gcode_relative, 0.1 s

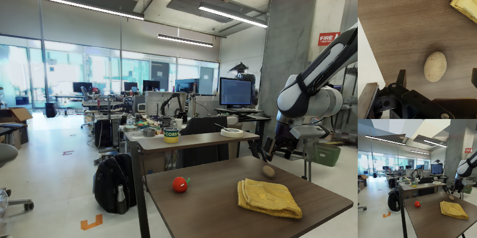R 717 -133 86, 17 -5 -98, 13 99 -3, 89. Camera 263 526 361, 90 -40 -17, -40 -92 4

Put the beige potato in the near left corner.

G91 G1 X1.8 Y-1.9 Z-2.5 A0.0 B0.0 C0.0 S89.3
